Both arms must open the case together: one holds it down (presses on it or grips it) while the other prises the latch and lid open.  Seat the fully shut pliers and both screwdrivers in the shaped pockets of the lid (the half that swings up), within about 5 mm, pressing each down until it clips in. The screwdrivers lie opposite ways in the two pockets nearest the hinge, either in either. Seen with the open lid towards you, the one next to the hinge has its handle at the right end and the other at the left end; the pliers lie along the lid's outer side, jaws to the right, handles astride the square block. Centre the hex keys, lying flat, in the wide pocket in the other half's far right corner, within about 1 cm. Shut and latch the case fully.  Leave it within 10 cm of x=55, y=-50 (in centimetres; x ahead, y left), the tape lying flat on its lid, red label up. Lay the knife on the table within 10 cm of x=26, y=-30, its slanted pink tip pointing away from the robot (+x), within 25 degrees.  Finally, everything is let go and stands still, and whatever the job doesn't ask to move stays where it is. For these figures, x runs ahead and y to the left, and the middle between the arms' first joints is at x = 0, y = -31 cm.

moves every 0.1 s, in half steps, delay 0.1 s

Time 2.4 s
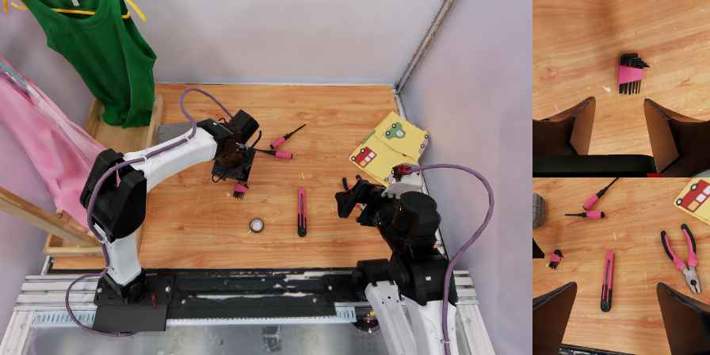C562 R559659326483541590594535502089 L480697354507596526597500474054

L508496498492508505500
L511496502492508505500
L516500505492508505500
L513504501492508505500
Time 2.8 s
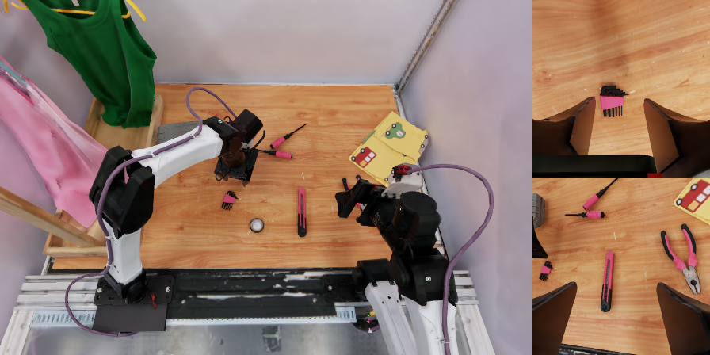C562 R559659326483541590594535502089 L481698354506597523596501473054

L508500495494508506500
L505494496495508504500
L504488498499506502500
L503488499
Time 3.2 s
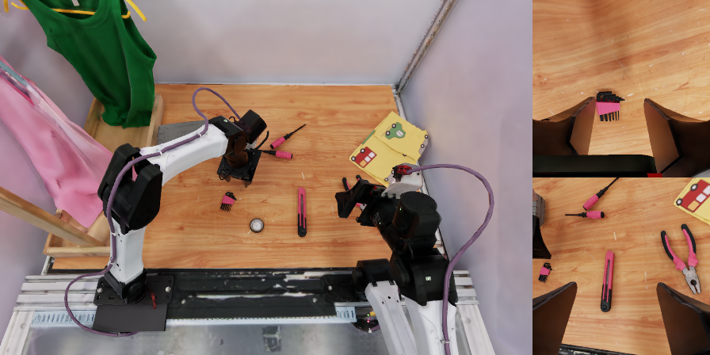C562 R559659326483541590594535502089 L482699354504598520596502471054

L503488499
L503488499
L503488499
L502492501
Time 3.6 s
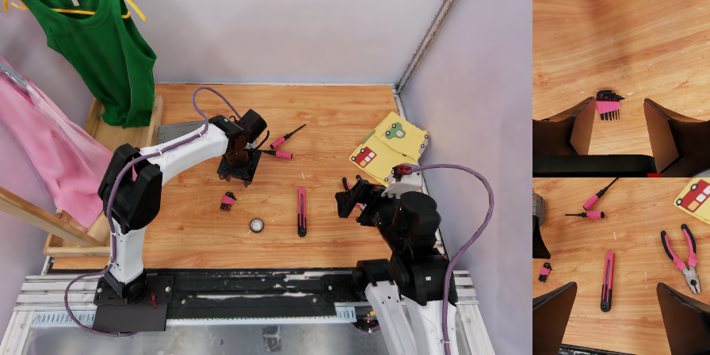C562 R559659326483541590594535502089 L482699354504598520596502470054

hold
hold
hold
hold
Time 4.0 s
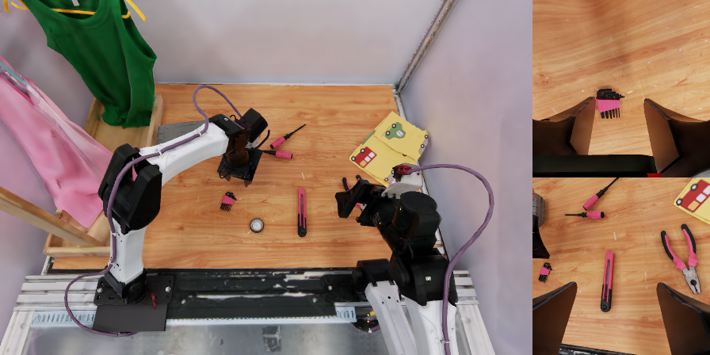C562 R559659326483541590594535502089 L482698354504598520595502469054

hold
R487512525496508500460 L492502490500496500500
R475522548490516497460 L483506478500494500500
R465532573488524497463 L474508466500492500500
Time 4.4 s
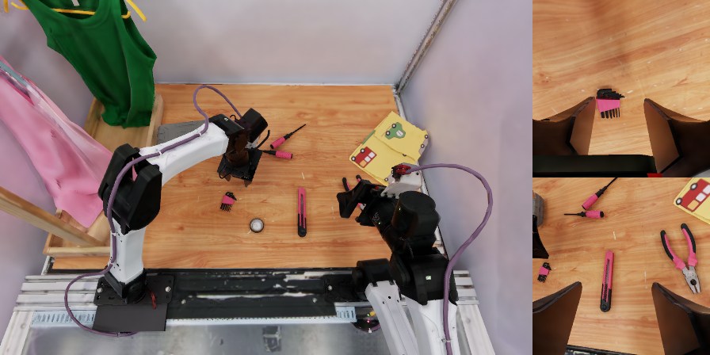C562 R557660326482543589594534502064 L482698354504598519595502469054

R486518569495530497489 L476506467501492498500
R499506579503542499494 L480494471505490496500
R495494581508542502500 L486488477510488492500
R477498589505538503500 L481492470510486492500
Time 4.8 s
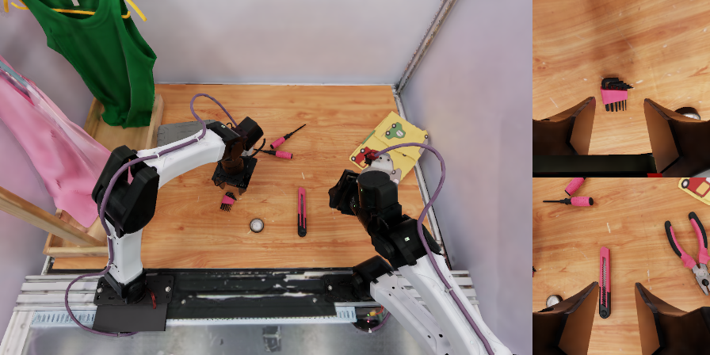C562 R552668335491554583596528492041 L478701348501599516595504470054

R480494572505530503500 L485494475509486494500
R478486578507532504500 L488498481509486494500
R472470584512532507500 L491504488509488494500
R461462598514534508500 L485512482508488495500
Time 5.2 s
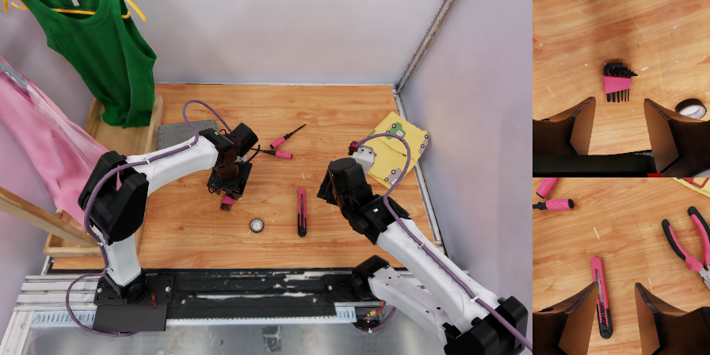C562 R549677342504562578596520479041 L475702343501599516596503473054

R466464582514528508500 L487508487508488495500
R468478579510528506500 L493508496508490495500
R470476580510530506500 L501508503510492495500
R461476595510534503500 L501514505510492495500
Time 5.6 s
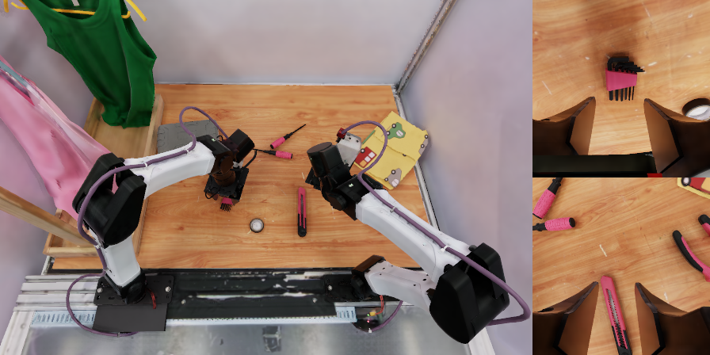C562 R544680352514565575593517468041 L473704341501599516597503475054

R467478578510528503500 L499514502508492495500
R470484573508528502500 L500516504507492497500
R473484572506528501500 L500522504507492497500
R466490587503532499500 L498530503507494497500
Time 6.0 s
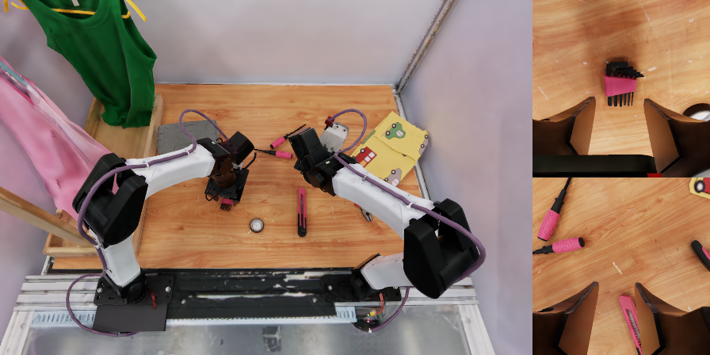C562 R539682363522567571589516458041 L473706341502598517597502475054

R474492566501526498500 L496530500505494499500
R479498558498528496500 L496528500503494499500
R479498558496528495500 L497524501503494499500
R469500575496532495500 L497526501502494501500
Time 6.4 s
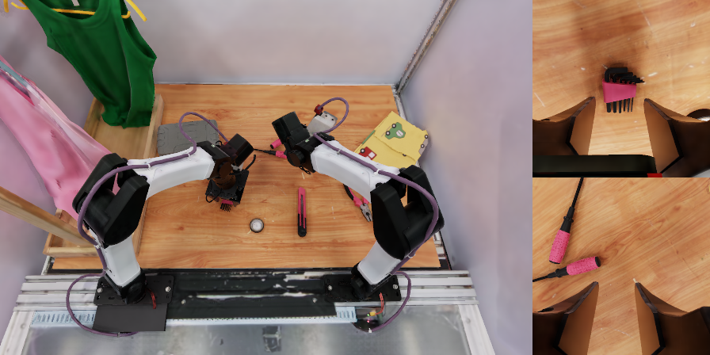C562 R534686372529569567585513449041 L473708341503598518597501475054

R478500555496526495500 L495526497502494501500
R484506546494526491500 L493528496501494503500
R486504546492528490500 L491528495501494503500
R476502567492530490500 L493530496501494503500
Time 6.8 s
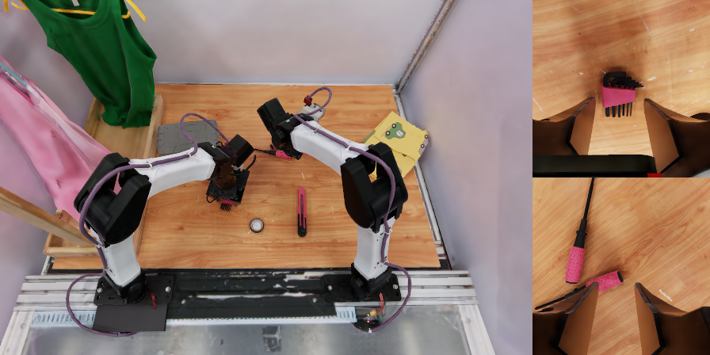C562 R527690383537572559578509439041 L474709342504598519597501475054

R487502548494524491500 L491528495501494503500
R493508538490526489500 L491524495501494503500
R499506537488528486500 L491522495502494501500
R498494538493524489500 L491522495502494501500
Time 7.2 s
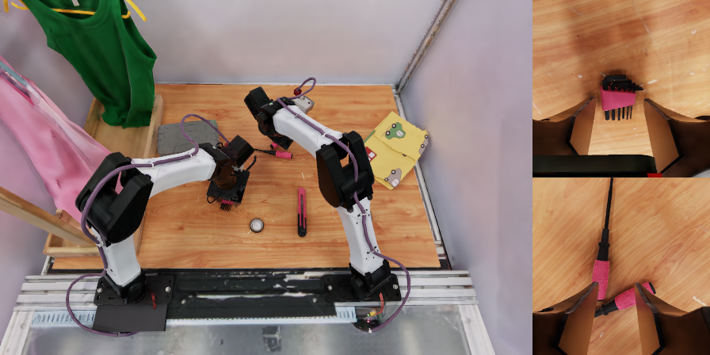C562 R521694393543574551572506431041 L474710342504598519597501475054

R504500528491522488500 L491522495502494501467
R521502501486520484500 L491522495501494503467
R518486501492516486500 L491522495501494503476
R525484490494512487500 L490522494501494503487
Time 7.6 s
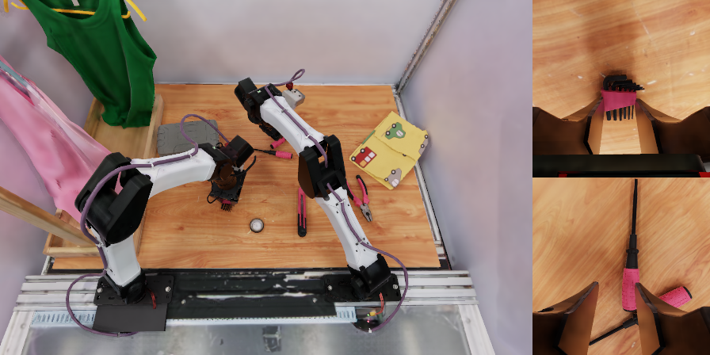C562 R516697401547575546567504426041 L474710342504598520597501476035

R539488467489508484500 L491510495499494502487
R533476476494506487500 L491498495499494502487
R525472490501506491500 L491488495499494502490
R522472495502506492500 L493476496499494502490
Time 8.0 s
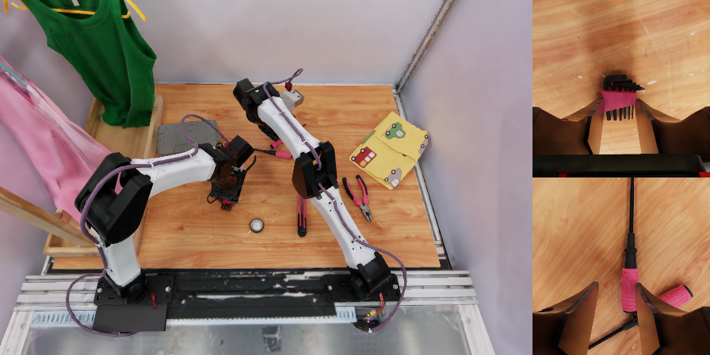C562 R516698400550576542565500424041 L474710342504598520597501476035

R520472498504504493500 L487448490
R514476504505504496500 L484418483499496502490
R511490502 L488408486
R505494503 L478416468505506499490
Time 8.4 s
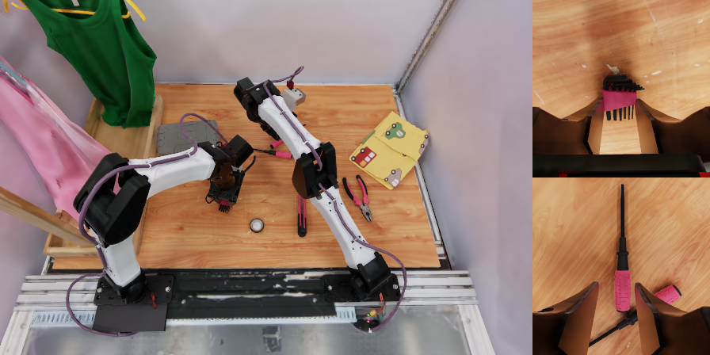C562 R518696399553574542564498423041 L473709340502599517597502476035

L463442445505512499490
R499508502 L450468425502520501490
R498514499 L437488410498524503490
R498516499 L440494414499526502490
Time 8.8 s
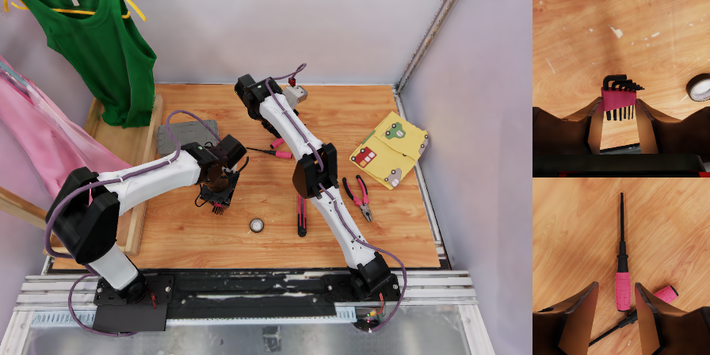C562 R519693400553573543563500422041 L469699334505598520596501472035

R498512499 L445496417500526500490
L448496419501526498490
R497496501 L452496422502528497490
R497494501 L451500423501526498490
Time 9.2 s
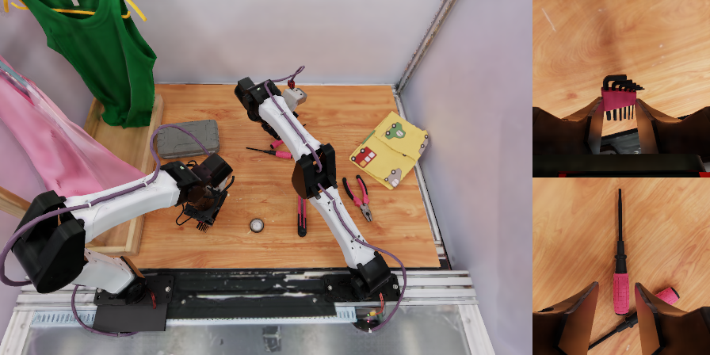C562 R519695400554573542563498422041 L460699321505598519592502461035

R497496501 L460518436501522498490
L469534451500518500490
L477540465499512502490
L490540485501508498490
